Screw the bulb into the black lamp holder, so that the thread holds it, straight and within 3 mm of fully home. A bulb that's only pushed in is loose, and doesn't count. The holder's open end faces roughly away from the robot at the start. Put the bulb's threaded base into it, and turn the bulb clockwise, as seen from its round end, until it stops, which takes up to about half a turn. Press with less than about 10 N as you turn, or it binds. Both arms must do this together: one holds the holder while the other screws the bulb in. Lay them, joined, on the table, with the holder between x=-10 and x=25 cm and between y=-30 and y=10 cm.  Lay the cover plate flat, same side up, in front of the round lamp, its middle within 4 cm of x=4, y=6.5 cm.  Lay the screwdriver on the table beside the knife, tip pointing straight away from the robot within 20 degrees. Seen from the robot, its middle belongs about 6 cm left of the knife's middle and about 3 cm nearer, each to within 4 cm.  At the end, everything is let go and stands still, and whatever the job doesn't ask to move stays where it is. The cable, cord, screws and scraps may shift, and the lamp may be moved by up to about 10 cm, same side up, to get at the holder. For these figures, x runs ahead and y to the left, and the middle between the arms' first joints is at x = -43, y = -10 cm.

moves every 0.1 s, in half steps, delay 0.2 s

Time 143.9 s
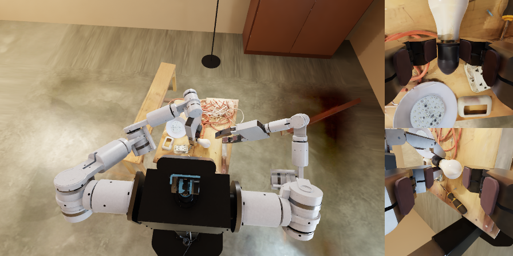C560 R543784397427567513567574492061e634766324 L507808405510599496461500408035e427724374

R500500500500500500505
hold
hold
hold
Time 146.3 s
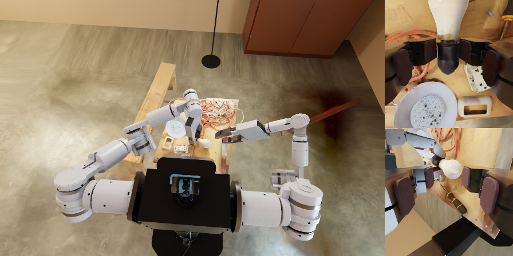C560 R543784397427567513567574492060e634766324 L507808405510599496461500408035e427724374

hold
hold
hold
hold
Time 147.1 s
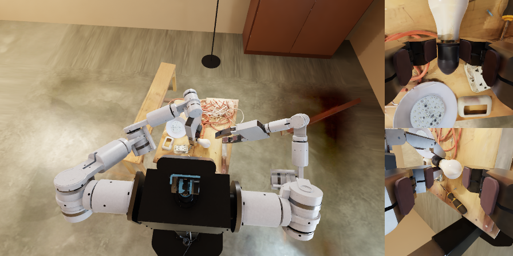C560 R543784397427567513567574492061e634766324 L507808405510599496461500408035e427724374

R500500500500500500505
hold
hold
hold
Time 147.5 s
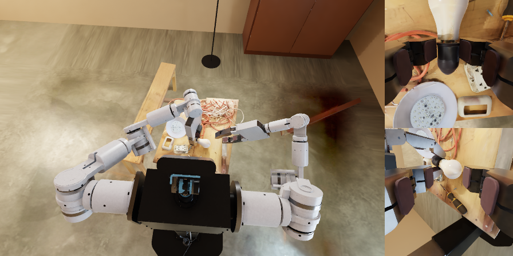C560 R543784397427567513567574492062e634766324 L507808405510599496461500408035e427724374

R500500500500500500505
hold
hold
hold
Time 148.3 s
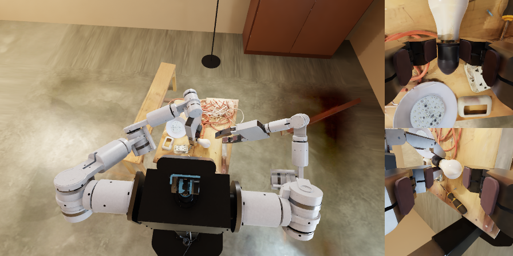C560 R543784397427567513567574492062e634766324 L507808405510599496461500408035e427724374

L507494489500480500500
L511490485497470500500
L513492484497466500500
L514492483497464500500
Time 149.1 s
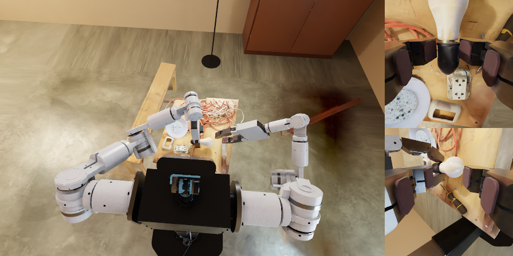C560 R543784397427567513567574492062e634766324 L510805399511599497500497400035e429728372

L506504482497466500500
L505506481497466500500
L505504481496466498500
L506504482496464498500e493514498
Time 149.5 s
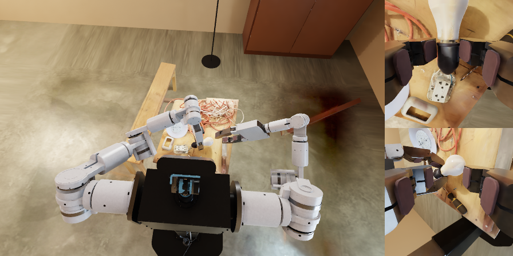C560 R543784397427567513567574492063e634766324 L511806396512599498528495404035e429731371

L504508483497470500500e494508499
L503508487500476500500
L504512489500486500500
L502516490500496500500
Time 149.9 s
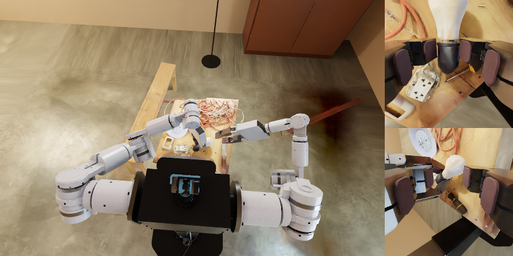C560 R543784397427567513567574492062e634766324 L512807392513599499550492414035e428734370

L502516493
L503516495
L500512497e495498504
L500508497e494496505
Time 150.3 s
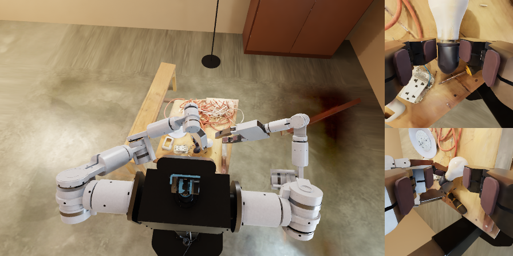C560 R543784397427567513567574492062e634766324 L513810390513599500554492416035e428737368

R500500500500500500505 L499504498498500501514
L498500501500500500514
L498498501500500500509
L500498500500500500512
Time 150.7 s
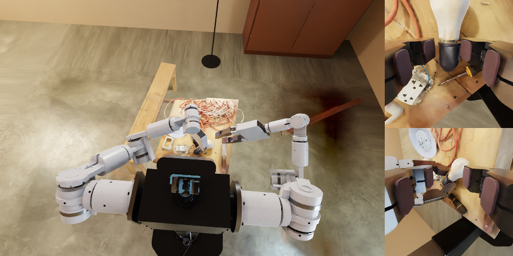C560 R543784397427567513567574492062e634766324 L513812390513599500554492416044e428737369

L500492500500498500507
L500486500500500500509
L498484501
L500480500
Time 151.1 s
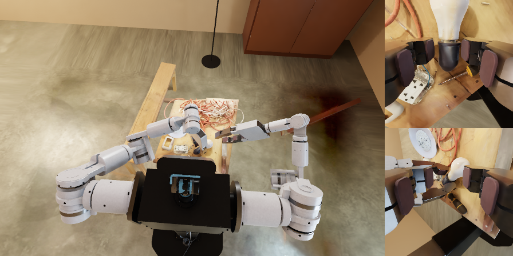C560 R543784397427567513567574492063e634766324 L513811390513599500555493417059e428736369

L498466501500500500509
L497452503500500500509
L479444512500500500512
L464440519500500500514e473464527
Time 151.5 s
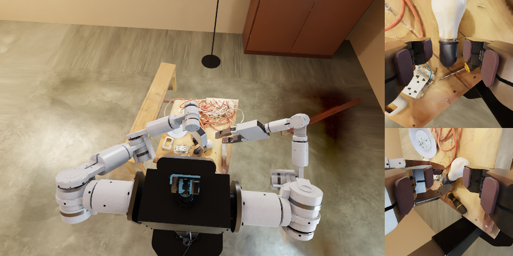C560 R543784397427567513567574492063e634766324 L512805390513599500554493416065e428733370

L446442529502500499513e454464532
L428444536500500500515
L422446538500498500511
L422446541502498499510
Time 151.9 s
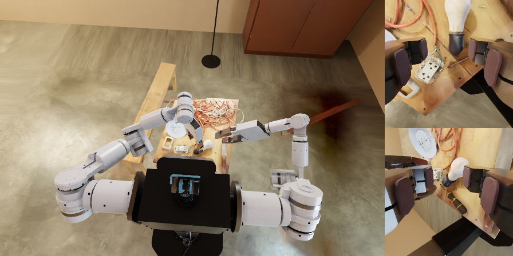C560 R543784397427567513567574492063e634766324 L503793394513599499554492416087e423727375

L430450537500500500509
L434452533500500500511
L452466524e461474516
L470480517e470478511
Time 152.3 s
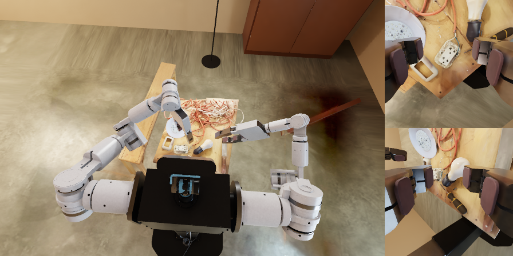C560 R543784397427567513567574492063e634766324 L487782402513599499554492416101e413722380

L485490510
L497496503
hold
hold
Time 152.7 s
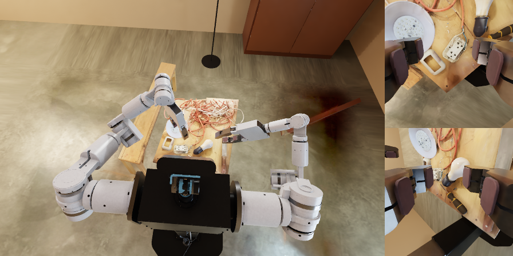C560 R543784397427567513567574492063e634766324 L482778405513599499555492417101e408719382

hold
hold
hold
hold
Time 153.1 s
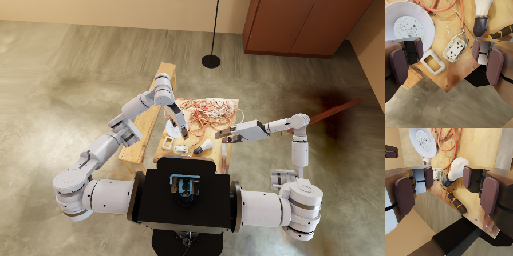C560 R543784397427567513567574492063e634766324 L482778405513599499555492417101e408719382

hold
hold
hold
hold
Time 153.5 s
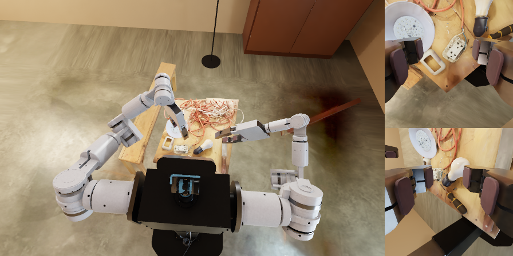C560 R543784397427567513567574492062e634766324 L482778405513599499555492417101e408719382

R500500500500500500505
hold
hold
hold
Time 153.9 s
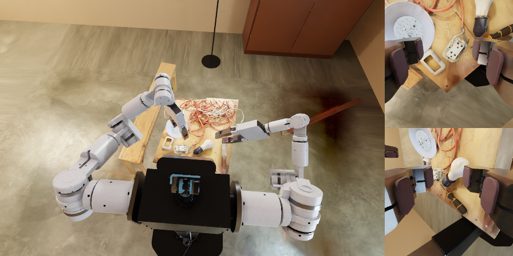C560 R543784397427567513567574492062e634766324 L482778405513599499555492417101e408719382

R500500500500500500505
hold
hold
hold
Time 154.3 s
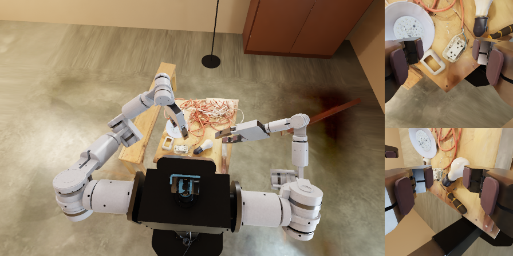C560 R543784397427567513567574492062e634766324 L482778405513599499555492417101e408719382

hold
hold
hold
hold
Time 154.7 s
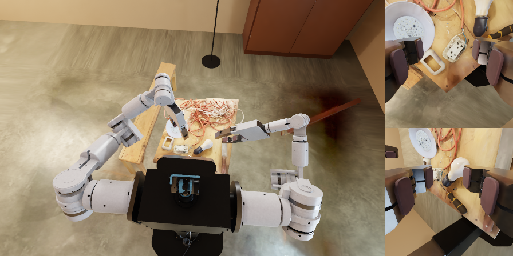C560 R543784397427567513567574492062e634766324 L482778405513599499555492417101e408719382

hold
hold
hold
hold
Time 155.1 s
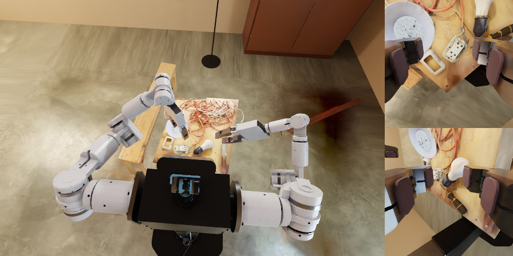C560 R543784397427567513567574492062e634766324 L482778405513599499555492417101e408719382

R500500500500500500505
hold
hold
hold
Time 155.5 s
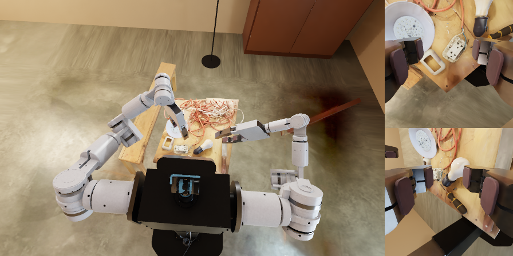C560 R543784397427567513567574492062e634766324 L482778405513599499555492417101e408719382

R500500500500500500505
hold
R485510489502492496500e490498510
R451532460507472484500e469494531
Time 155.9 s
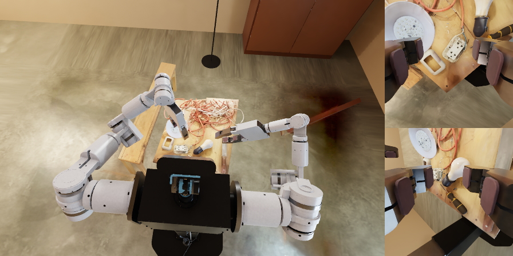C560 R543784397427567513567574492062e633766324 L482778405513599499555492417101e408719382

R416554429517450468505e442488555
R400566406527432457500e415480570
R406566401533420452500e397472577
R425558412539414450500e388462574
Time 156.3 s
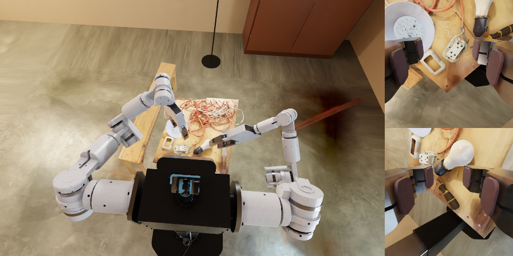C560 R533794386438578502577561518062e625764331 L482778405513599499555492417101e408719382

R451542434542418450500e387456564
R469524459540428454500e395456552
R479510478533444465500e415462536
R488500492522466479500e450476518
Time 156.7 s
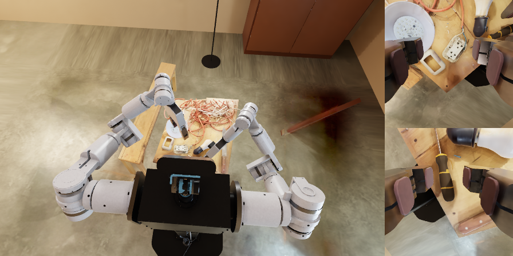C560 R520806370472596500563518575063e604757345 L482778405513599499555492417101e408719382

R495498497508488494505e479490506
hold
hold
hold
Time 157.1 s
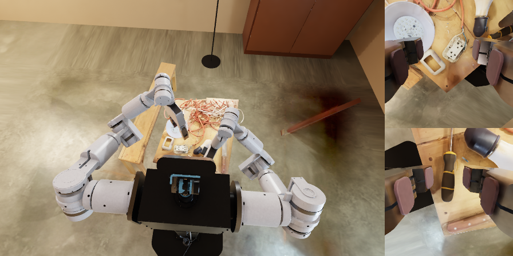C560 R518806367484598508547500588062e593752349 L482778405513599499555492417101e408719382

hold
hold
hold
hold
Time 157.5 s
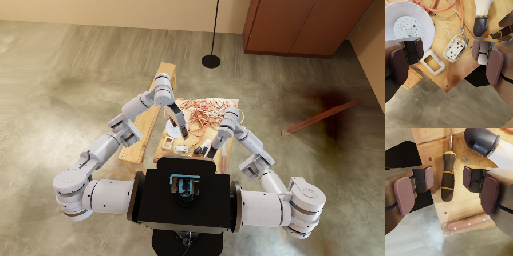C560 R518806367484598508547500588062e593752349 L482778405513599499555492417101e408719382

R500508500500502500494
R500516500500502500494
R502518499499502498506
R502518499
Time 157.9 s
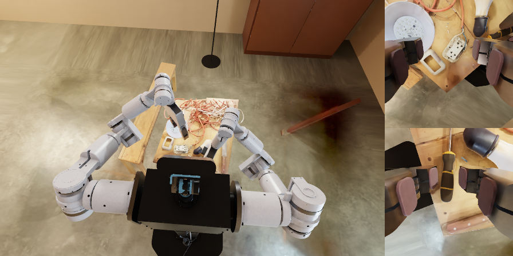C560 R518807367484598508547500588051e594752349 L482778405513599499555492417101e408719382

R502518499500504500500
R503518500
R502518499
R502518499500502500500
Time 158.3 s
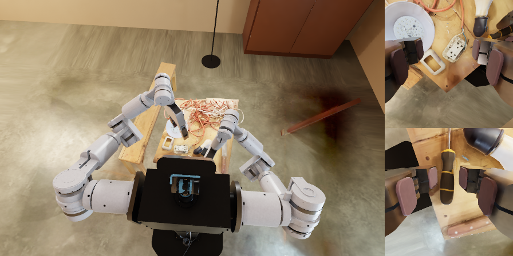C560 R518810368485598508549500587052e595754348 L482778405513599499555492417101e408719382

R502514499
R502512499e510496502
R500510500499500498505e509494505
R503508500
